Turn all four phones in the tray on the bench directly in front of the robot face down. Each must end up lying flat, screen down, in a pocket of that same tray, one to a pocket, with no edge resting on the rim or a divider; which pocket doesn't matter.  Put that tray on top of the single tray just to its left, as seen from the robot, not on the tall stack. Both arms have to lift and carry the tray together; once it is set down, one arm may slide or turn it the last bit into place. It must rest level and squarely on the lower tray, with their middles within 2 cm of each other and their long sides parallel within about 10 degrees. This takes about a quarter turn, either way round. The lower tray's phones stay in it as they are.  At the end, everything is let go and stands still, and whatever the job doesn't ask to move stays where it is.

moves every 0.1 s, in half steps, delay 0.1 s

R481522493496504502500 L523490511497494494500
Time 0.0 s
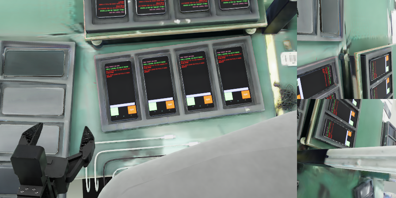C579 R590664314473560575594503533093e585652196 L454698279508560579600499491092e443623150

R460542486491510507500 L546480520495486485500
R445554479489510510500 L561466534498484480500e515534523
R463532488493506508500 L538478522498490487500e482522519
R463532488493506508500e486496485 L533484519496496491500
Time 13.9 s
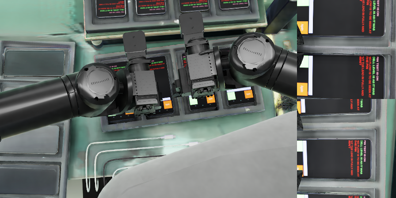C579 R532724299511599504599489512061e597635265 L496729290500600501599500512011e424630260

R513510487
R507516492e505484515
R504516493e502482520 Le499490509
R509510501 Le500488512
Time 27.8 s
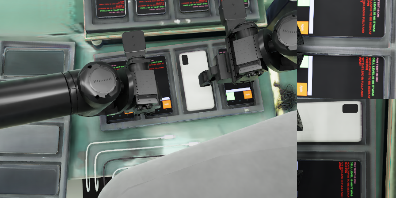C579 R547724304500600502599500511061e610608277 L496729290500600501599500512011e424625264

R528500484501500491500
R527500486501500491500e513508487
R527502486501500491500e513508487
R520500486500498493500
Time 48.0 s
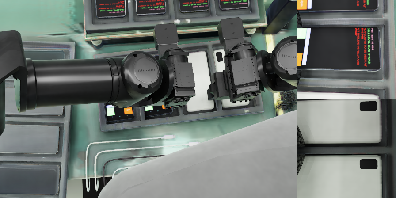C579 R545728297499600502599501510011e613615271 L507727293490600501599510510064e440622274

R509502501 L478492501
R509502501 L478492501e493484508
R509502501 L478492501e494482510
R509502501 L480494502
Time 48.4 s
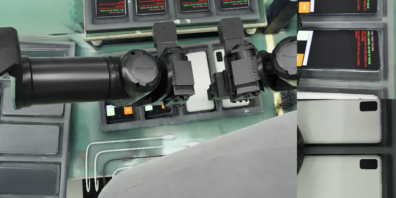C579 R545728297499600502599501510011e613615271 L506724293490600500599510510064e439620274

R507502500 L480496502
R507502500 L480500498
R507502500 L482504494
R507502500 L483506493
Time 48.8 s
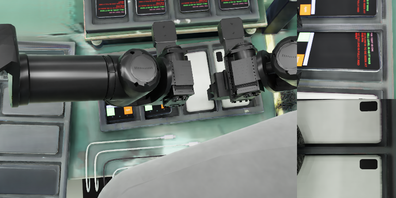C579 R545728297499600502599501511011e613615271 L506723293490600501599510510064e438619275

R507502500 L486508489
R507502500 L487510487
R507502500 L486510485e502494504
R507502500 L488510481e504494505
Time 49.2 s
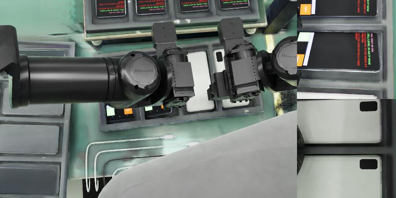C579 R545728297499600502599501511011e613615271 L506724292490600501599509511064e438619275

R507502500 L487508483
R505502499 L490510482
R504502500 L490510482
R504502500 L491512481
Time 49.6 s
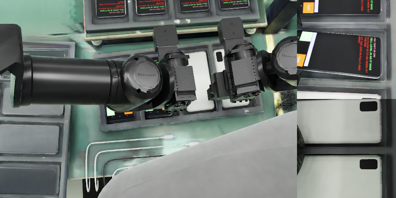C579 R545728297499600502599501511011e613615271 L507724291490600502599510511064e439619276

R504502500 L490512482
R504502500 L488512481
R504502500 L488512481
R504502500 L489514480
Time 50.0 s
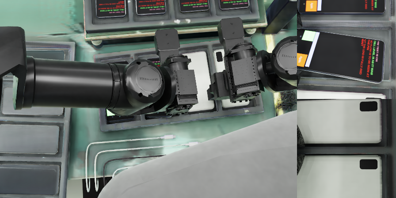C579 R545728297499600502599501511011e613615271 L507725290490599502599510511064e440619275

R504502500 L488516481
R504502500 L490516482
R504502500 L489514484
R504502500 L488514488
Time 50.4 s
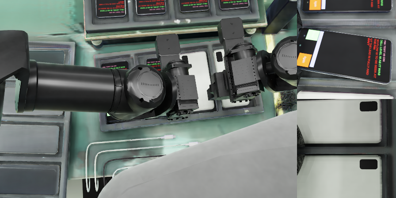C579 R545728297499600502599501511011e613615271 L508727287490599501599510510064e440620275

R504502500 L488514493
R504502500 L488508500
R504502500 L489502510
R504502500 L488492516500498507492
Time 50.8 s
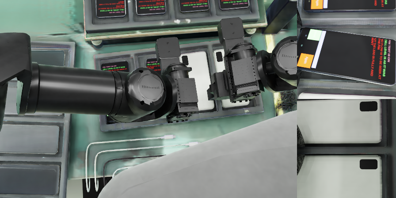C579 R545728297499600502599501511011e613615271 L507728286489599500599511510064e441621275

R504502500 L489484523500498512492
R503502499 L485474529501498514487
L483468532500498516490
R501502498 L483470529501498514485
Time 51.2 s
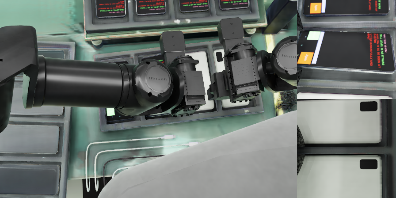C579 R545728297499600502599501511011e613615271 L507723289482598498598519510054e444618277

L482472531502498513489e517470519
R500502500 L478476529501498510484e510468518
R498502499 L476478530502500508489
L475486522501500505486
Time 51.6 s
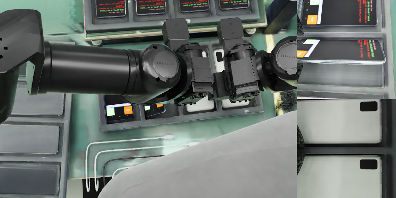C579 R545728297499600502599500511011e613616271 L504718293475597498596525510038e446614279

L476492521502500504491
L482496515502498501494
L484498511502498501492
L485500510502500501493e498482508
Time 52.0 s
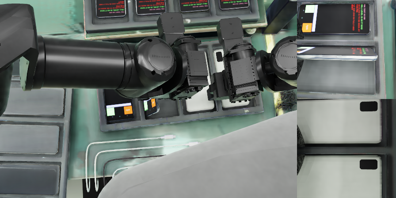C579 R545728297499600502599500511011e613616272 L501718295474597498596526510029e445613280

L487500511500500500495e499480509
L489498510
L500498507502500501477
L505500508502500501477
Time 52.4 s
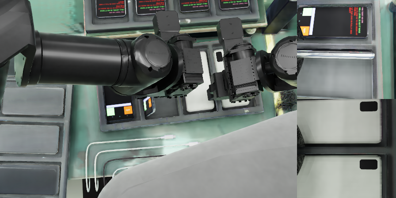C579 R545728297499600502599500511011e613616272 L499718296474597498596526510016e445611281

L506500506502500501486
L499502506501498503493
L499502506500498500493
L497500505500500500493
